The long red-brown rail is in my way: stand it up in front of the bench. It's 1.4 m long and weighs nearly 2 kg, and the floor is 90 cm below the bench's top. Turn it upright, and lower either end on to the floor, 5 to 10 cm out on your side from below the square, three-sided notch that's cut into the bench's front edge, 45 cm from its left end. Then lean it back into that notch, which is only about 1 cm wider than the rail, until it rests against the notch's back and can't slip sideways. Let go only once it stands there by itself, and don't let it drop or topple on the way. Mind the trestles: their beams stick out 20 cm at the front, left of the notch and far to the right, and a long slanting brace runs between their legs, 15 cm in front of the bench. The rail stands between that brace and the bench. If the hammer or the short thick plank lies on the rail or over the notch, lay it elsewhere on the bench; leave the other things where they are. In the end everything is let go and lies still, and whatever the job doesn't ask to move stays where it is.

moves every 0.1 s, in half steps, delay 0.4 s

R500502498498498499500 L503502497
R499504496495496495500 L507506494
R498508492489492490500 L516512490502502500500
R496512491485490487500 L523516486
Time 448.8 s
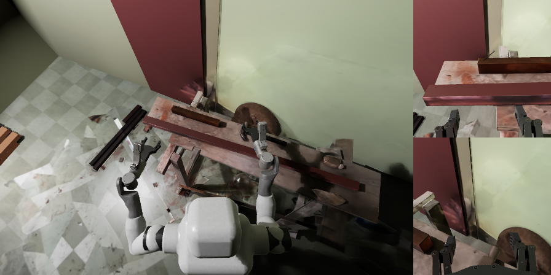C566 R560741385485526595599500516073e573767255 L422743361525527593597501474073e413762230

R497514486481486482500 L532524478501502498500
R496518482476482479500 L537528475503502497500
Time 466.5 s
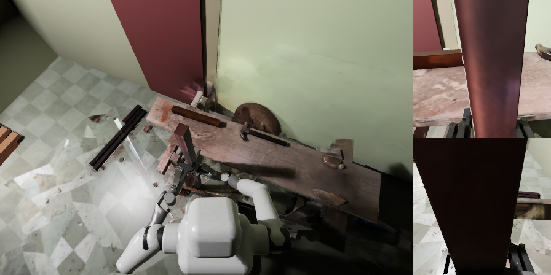C566 R468830342409523535535499594050e563752287 L473769343539512591592499461041e407752213

R507506502 L500488502
R504506501 L500494502
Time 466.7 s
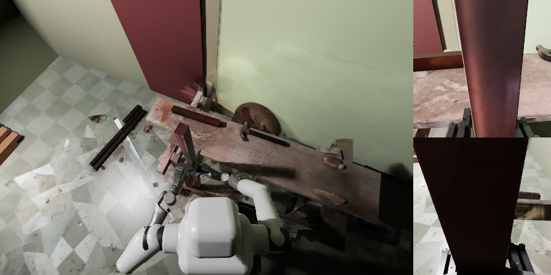C566 R468830342409522535535499594049e564752287 L473767343539510592592499461041e407752213

R504504501 L500496500
hold
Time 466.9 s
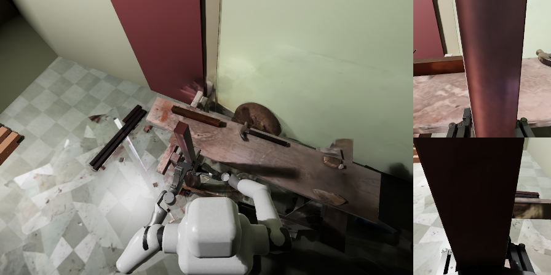C566 R468830342409522535536499593049e564752287 L473765344539508592592499461041e407752213

hold
hold
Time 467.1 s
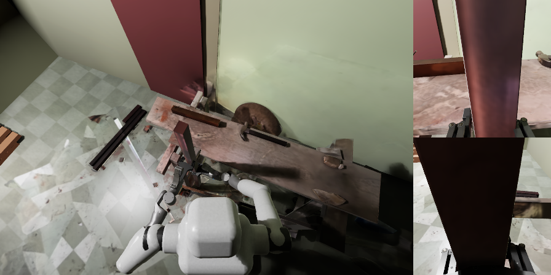C566 R469831342409523535536499593049e564753287 L473765344539508592592499461041e407752213

hold
hold
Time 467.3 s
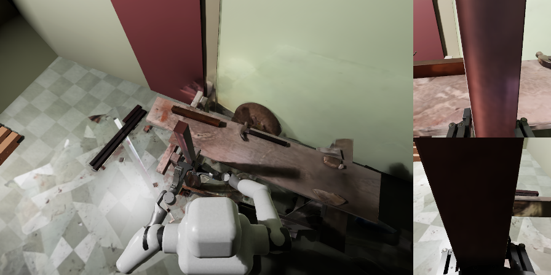C566 R469831342409523535536499593049e564753286 L473764344539507592592499461041e407753213

L500502500
L500504500
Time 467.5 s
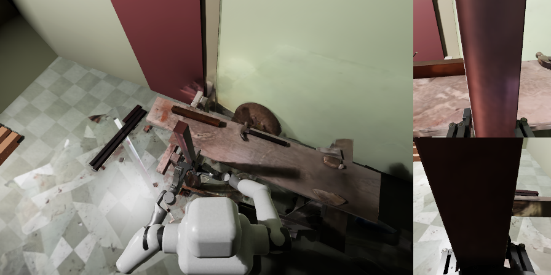C566 R469831342409523536536499593049e564753286 L473764344539507592592499461041e407753213

L500514500
L500522500
L498534500
L498538500
L498536500
L498532500
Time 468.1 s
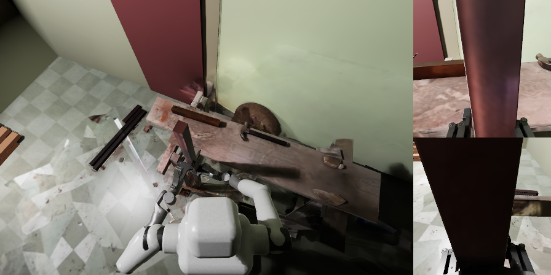C566 R469831342410523536536499593049e564753286 L473764344539506592592499461041e407753213

L498526500
L500524500
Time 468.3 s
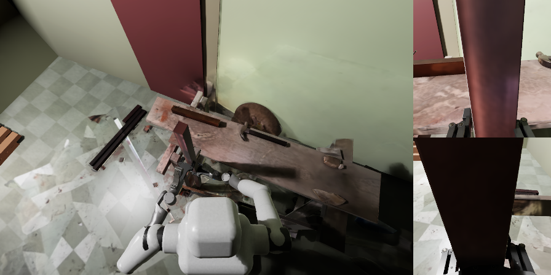C566 R469832342410524535536499593049e564753286 L473767344539506592592499461041e407753213

L500520500
L500522500
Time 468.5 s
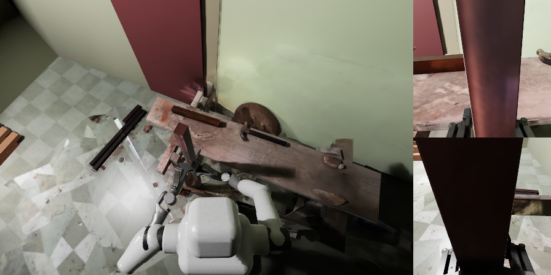C566 R469832342410524535536499593049e564753286 L473769344539506592592499461041e408753213

R507498496500500500520 L500524498497500503507
R515498492500500500520 L500524498
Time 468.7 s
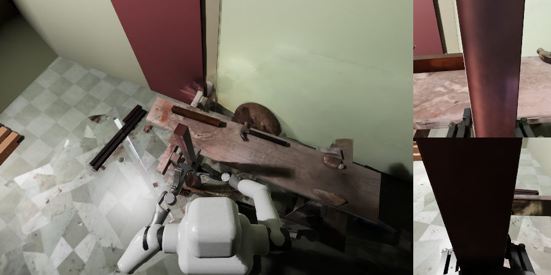C566 R469831342410524535536499593049e564753286 L473770344539506592592499461041e408753213

R537496481500498500513 L500524498
R553494471e571490495 L498526499495500503500
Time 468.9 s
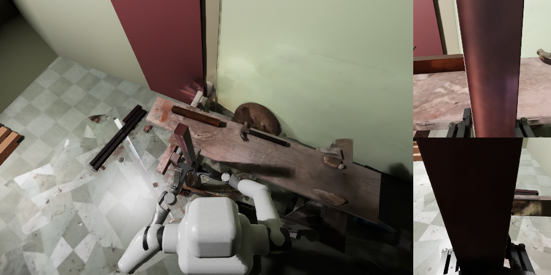C566 R469831342410523536536499593049e565753286 L473770344539505592592499461041e408754213

R564492466e581486493 L500526502495500503500
R564486468 L502526508493500504500
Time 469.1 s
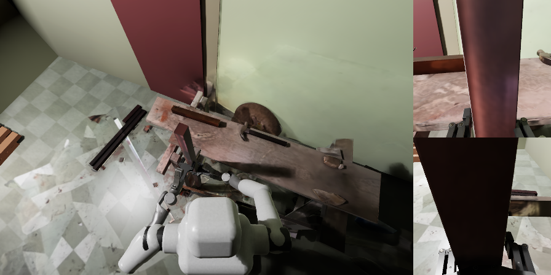C566 R470831343410523536537499593062e566752287 L473770344539504592592499461041e408754213

R552486467 L502524508492500502500
R549484466 L506524517490500502500
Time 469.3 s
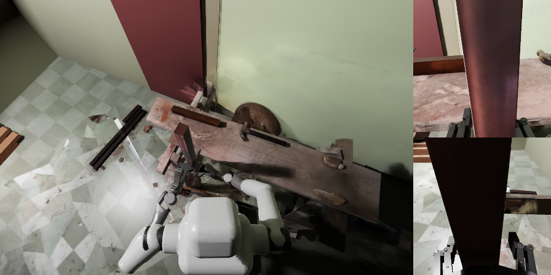C566 R474830341409523536536499593069e571751287 L473770344539504592592499461041e408754213

R552482461 L512526526491500504500
R553484463 L512526526491500504500
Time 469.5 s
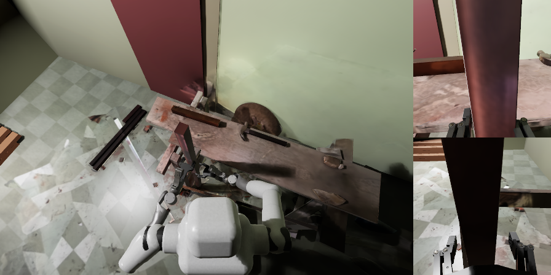C566 R481829338410523536537499593069e579750286 L473770345539504592592499461041e409754214

R549482464 L514526532491500504500
R545480463 L513526538489500505500
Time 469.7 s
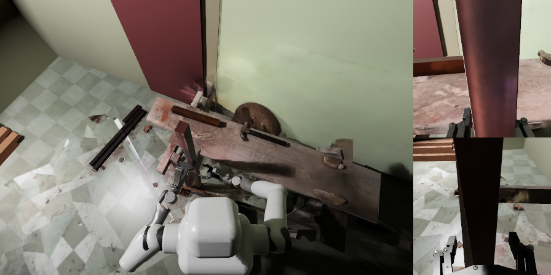C566 R487827336410523536537499593069e585747286 L474770347539505592592499461041e409755215

R534486471e542486480 L509528531491500504500
R527492475e532492480 L510528526491500504500
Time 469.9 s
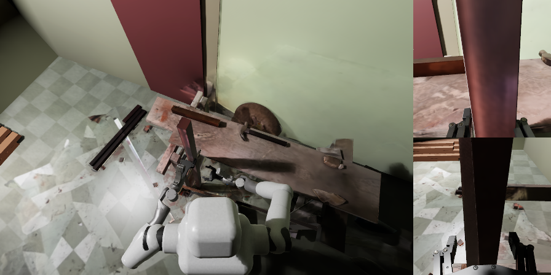C566 R492825332410523536537499593069e591745285 L475770349539506592592499461041e410757218

R524494480 L512528526489500505500
R518496481 L509528522491500504500
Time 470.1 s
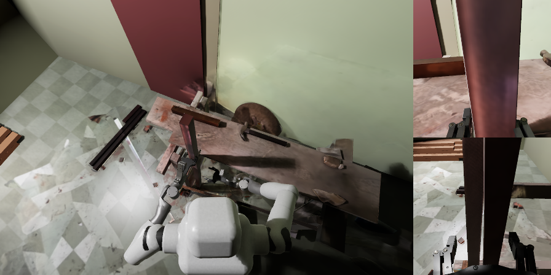C566 R497823329410523536537499593069e596742284 L477770353539507592592499461041e412759221

R511498485 L506528517492500502500
R507498486 L506528515490500502500
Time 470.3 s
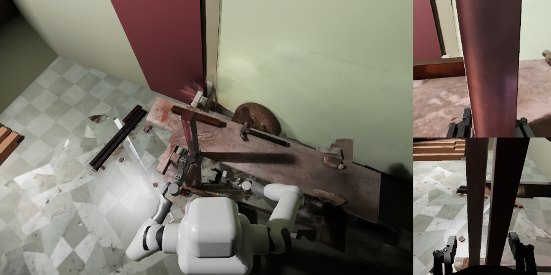C566 R501821327410523536537499593069e600741282 L478770356539508592592499461041e413761225

R505498488 L505528511491500504500
R504500489 L504528509493500504500
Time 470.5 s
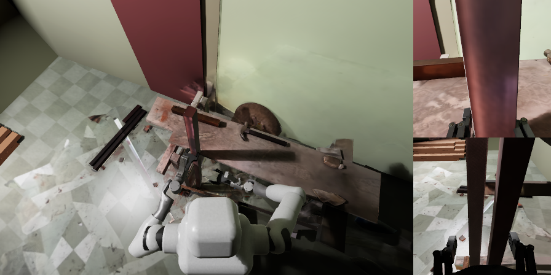C566 R503820326410523536537499593069e602740281 L479770359539510592592499461041e414763227

R500502492 L504528509493500504500
R500504492 L504528507493500504500
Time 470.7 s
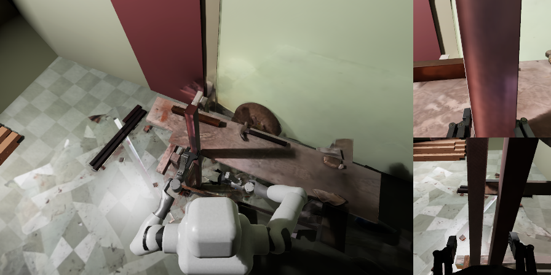C566 R504820325410523536537499593069e604739281 L480770361539511592592499461041e415764229

R498504492 L501528506493500504500
R498504492 L501528504493500504500
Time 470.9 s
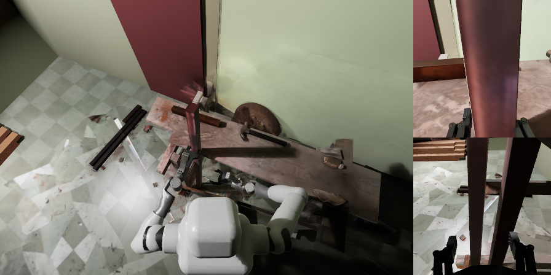C566 R505819325410523536537499593069e604739280 L481770363539511591592499461041e416764231

R499502494 L501528504492500502500
R499502496 L500528502492500502500
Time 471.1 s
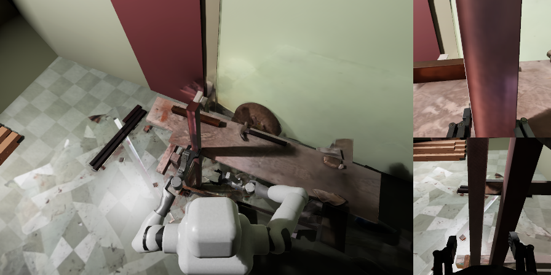C566 R505819325410523536537499593069e604739280 L481770364539512591592499461041e417765232

L500528498493500504500
L500530498493500504500
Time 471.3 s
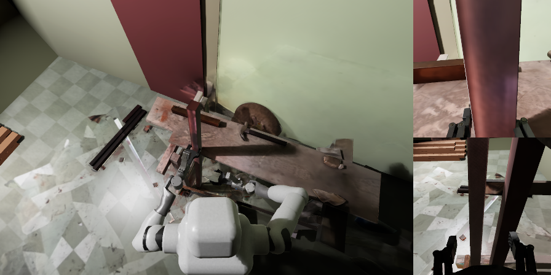C566 R505819324410523536537499593069e604739280 L481770365539512591592499461041e417765233

L500530498493500504500
L500530498493500504500
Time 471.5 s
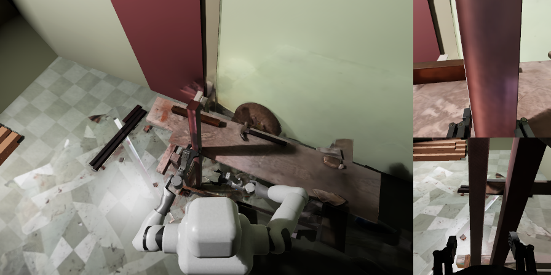C566 R505819324410523536537499593069e604739280 L481770365539512591592499461041e417765233

L500530498493500504500
L500528498493500504500
L500528498493500504500
L500530498492500502515
L500530498492500502515
L499534496491500504510
L499526496493500504500
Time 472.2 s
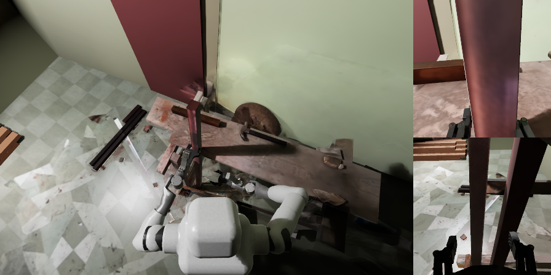C566 R505820324409523536537499593069e604739280 L481770365539512591592499461041e417765234

L500514498
L498510499
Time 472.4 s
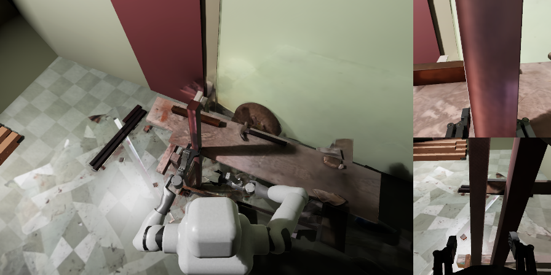C566 R505820324409523536536499593069e604739280 L482770365539512591592499461049e417765234

L500506498
L497504497500500500512
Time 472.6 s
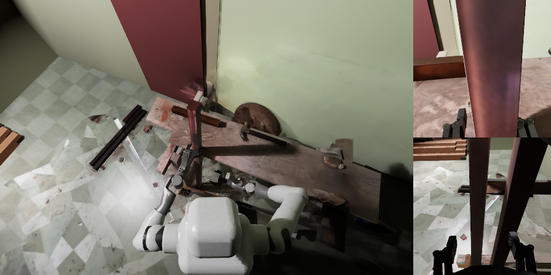C566 R505820324409523536536499593069e604739280 L482772365539514591592499461054e417765234

L499502494500500500512
L494498483500500500511
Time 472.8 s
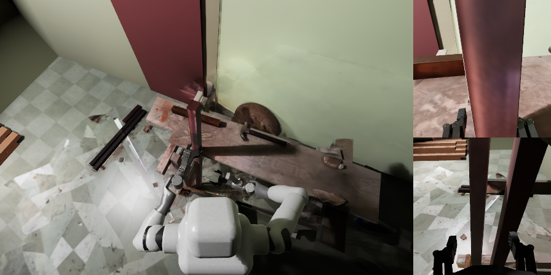C566 R505820324409523536536499593069e604739280 L482773365539515591592499461054e417765234

L487492472500500500505
L477488454500500500505
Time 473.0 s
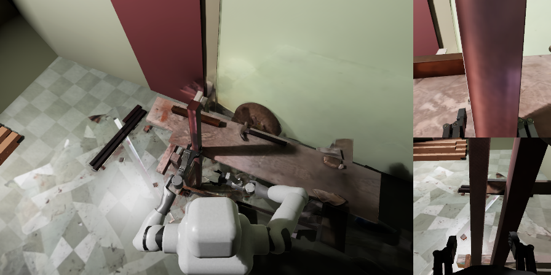C566 R505820324409523536536499593069e604739280 L482773365539515591592499461057e417765234

L472486443
L467486438
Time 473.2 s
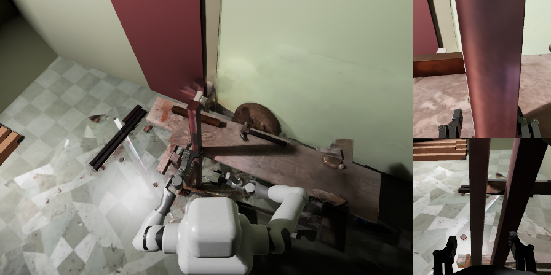C566 R505820324409523536536499593069e604739280 L481773364539515591592499461066e417765233

L466488444
L471490456
